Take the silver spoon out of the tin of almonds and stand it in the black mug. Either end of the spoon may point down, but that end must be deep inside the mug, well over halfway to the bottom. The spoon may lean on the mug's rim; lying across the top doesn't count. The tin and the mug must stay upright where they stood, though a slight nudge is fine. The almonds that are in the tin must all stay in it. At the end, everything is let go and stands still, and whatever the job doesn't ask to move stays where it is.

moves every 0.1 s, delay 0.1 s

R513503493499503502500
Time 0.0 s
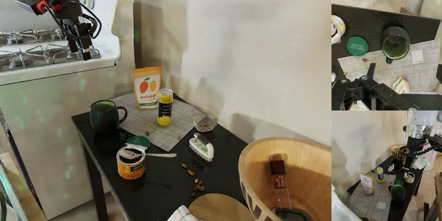C532 R438558410510599507434501575088e388458298

R525507485499507504500
R537509479498510506500
R532508482498508505500
R532509482498507505500
R532510481498507506500
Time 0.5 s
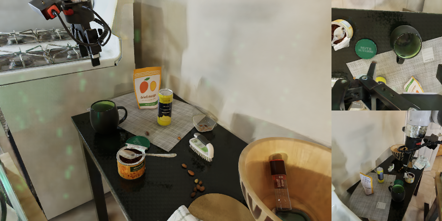C532 R446560405507600505440500580088e389458299

R536512478498508506500
R530509482498506505500
R531511482498506505500
R532512482498506505500
R537513480498507506500
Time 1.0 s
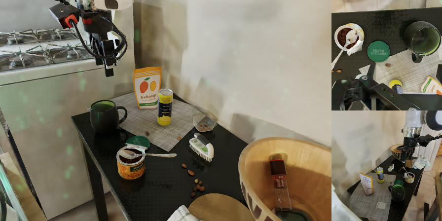C532 R458565397501600503450498586088e393457303

R531510485499506505500
R534511485499506505500
R536512486499506504500
R540514485498507505500
R534511489499505504500
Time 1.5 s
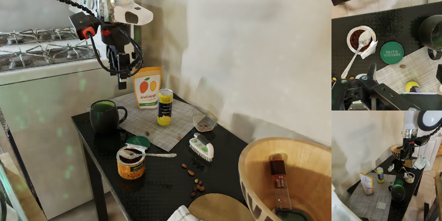C532 R469570389495600502459496591088e398456307

R536513489499505504500
R539515488498506504500
R543517485498507504500
R536514488499505503500
R537516487498505503500
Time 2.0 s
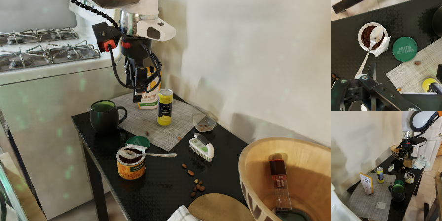C532 R480575383489599501468495595088e406455312

R538517486498506504500
R542520484498507504500
R536516488498505503500
R537519487498506504500
R537521487498507505500
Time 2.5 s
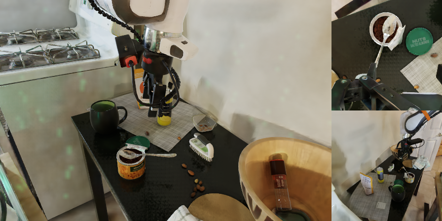C532 R491582377484599501477496597088e417456318

R540524485498509505500
R533519488499507505500
R532523489499508506500
R530525491499509507500
R528526492499510507500
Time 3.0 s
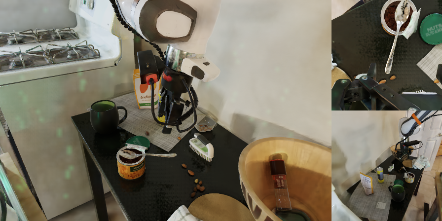C532 R502591370478598500488498599088e428459323

R525524493499510507500
R519522495499510507500
R513519498499510507500
R508515501499509506500
R505511502499508506500
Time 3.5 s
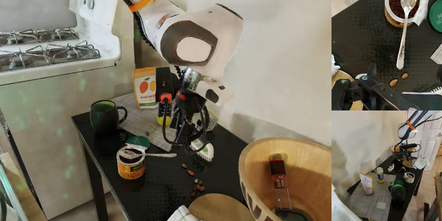C532 R508600366472596501498499600088e439464327

R504508502500507505500
R504506501500507505500
R504506501500507504500
R504506500499507504500
R504505501499506504500
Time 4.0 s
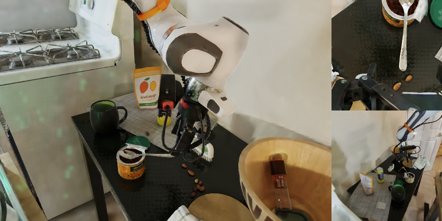C532 R509605366469595502505500600088e443466329

R504502502500505504500
R504500502500504503500
R503497502500503503500
R503496502500502502500
R502496502501502502500
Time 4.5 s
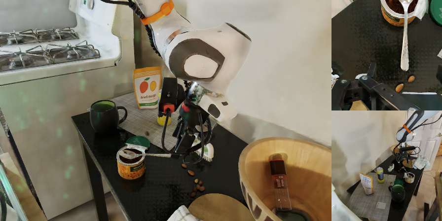C532 R509607366467594502508501600088e445468329

R502496502501502502500
R502497501
R502498500
hold
hold
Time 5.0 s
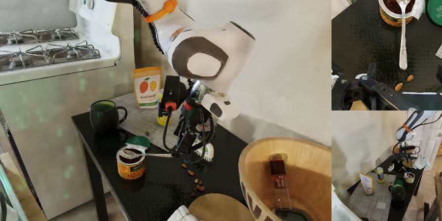C532 R510606366466594503510500600088e445468329

hold
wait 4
R497508501
R495515501
R494520501
R494522502500500499500
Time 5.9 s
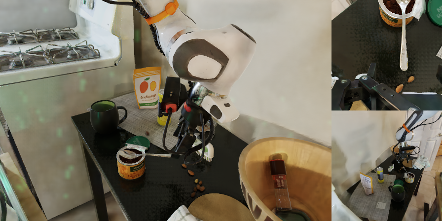C532 R509607366465593503510500599088e446468330

R495521502
R494518503
R494515503
R494513503
R495512502
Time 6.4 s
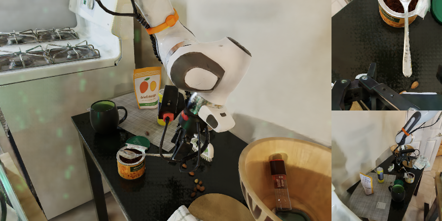C532 R508613366464593503511501599088e449470331

R495512502
R496509502501499497460
R496507502501499497460
R497504502501499498460
R497503502501499498460
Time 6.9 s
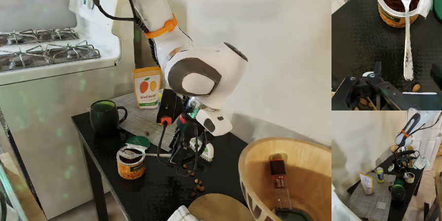C532 R507616366464593503511501599069e450471332

R497503502501499498460
R497503502501499498460
R497502501501499498460
R498501500501499498467
R499499500501499499477
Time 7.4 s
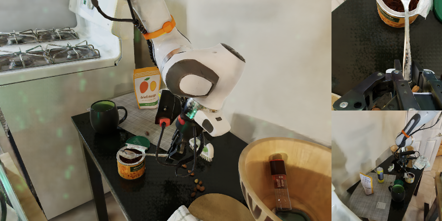C532 R507617367465594503511501599018e450471332

R499498499500500499486
R499497499500500500486
R499497499500500500486
R499497499
R499497499
R500497500
R500498500
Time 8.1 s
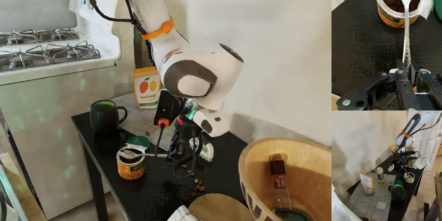C532 R506617367466594503510500599014e450471332

hold
hold
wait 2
R499478502499500492490
R499456505498500484490
R492438512497500476490
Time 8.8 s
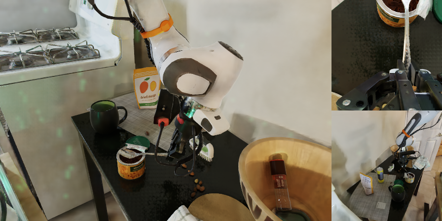C532 R507615367468595504510500599014e446469331

R484426517496500472490
R472426524497501471490
R465430528497501471490
R459439532498501471490
R457446536498501472490
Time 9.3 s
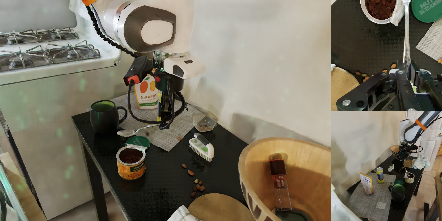C532 R502591377501600499509501600014e423458322

R460457534499502475490
R465466531499502479490
R472472528499502481490
R483480520500501486490
R483482521499501486490
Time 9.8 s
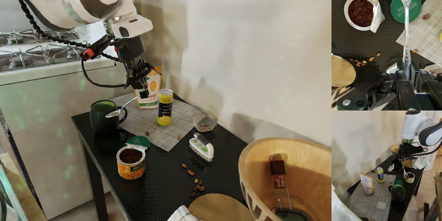C532 R487576391529596497509501600014e403455313

R481482523499501486490
R477481528498501484490
R481483522498502487490
R481482523498502487490
R481481526498502486490
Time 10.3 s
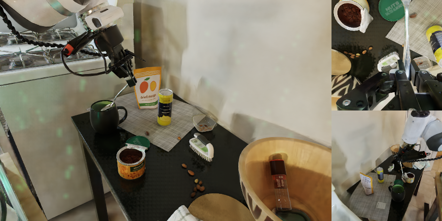C532 R477572400544590496509500600014e397456312

R479480531498501484490
R483482529499501487490
R484484528499501488490
R488486525499502489490
R490488524499501490490
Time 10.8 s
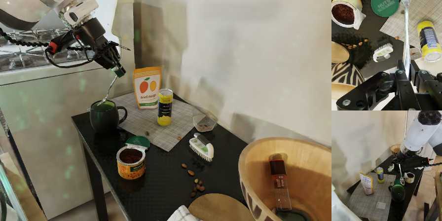C532 R468567407557582494509500600014e393456313

R491491524500501492490
R493494523500501494490
R495496521500501495490
R496497521499501496490
R496497520499501496490
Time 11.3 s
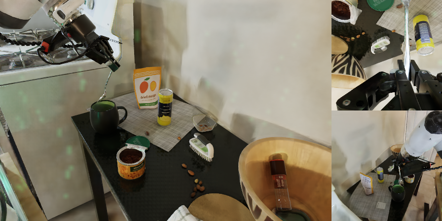C532 R464564411565576494510500600014e392457315

R496497520500501497490
R496497520500501497490
R498497518
R500497516
R501498515
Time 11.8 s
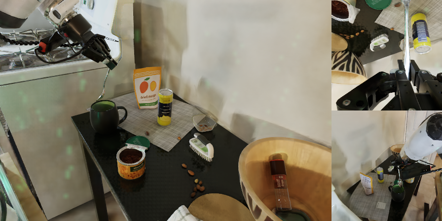C532 R462564413567573493510501599014e393457317

R502498514
R502498513
R502498513
R502499512
R502501508
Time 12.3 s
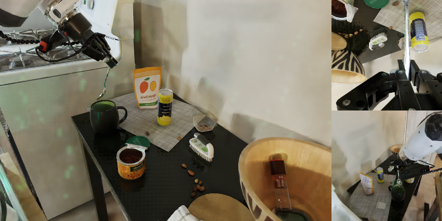C532 R462563415568573493510500599014e394457318

R502502505
R501501501
hold
R499498498
R499498498
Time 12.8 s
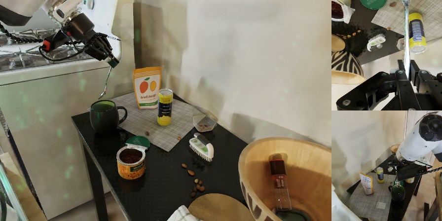C532 R462564417567573492511501599014e397456320

R499498498
R500498498
R500498498
R500498498
R500498498
R500498498
R500499498
R500500498
R500501497
R500501498
R500501498
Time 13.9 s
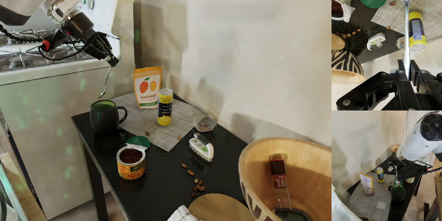C532 R462563417568573492511500599014e396456320

hold
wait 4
R499515501
R499530501
R500539501
R500550504
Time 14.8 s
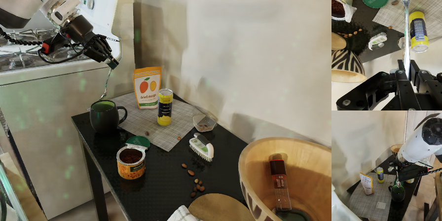C532 R462566415569572492511501599014e397457321

R500554506
R500552508
R499541509501500503490
R498536509501500503490
R498530510
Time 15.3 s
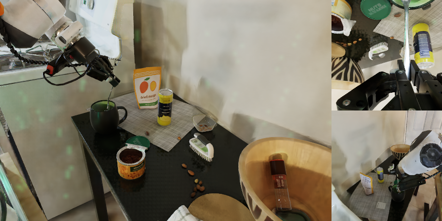C532 R463581414570571492511501599014e406457328

R498526510
R499524510
R500521510
R501519509
R501517509
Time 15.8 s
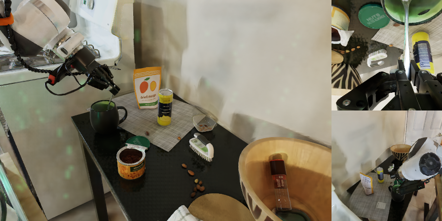C532 R462588414569572493510500599014e412459332

R502516508
R502516508
R502514508
R502511507
R502509507
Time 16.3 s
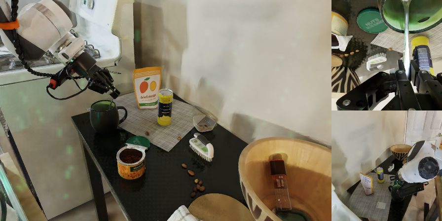C532 R462591415569572493510500599014e416460335

R502507507
R503506507
R503506507
R502506506
R501505504
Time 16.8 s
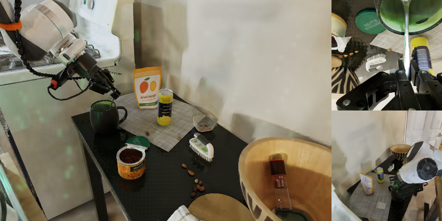C532 R462592416569572493510500599014e417460336

R501504502
hold
hold
R500498499
R499497499
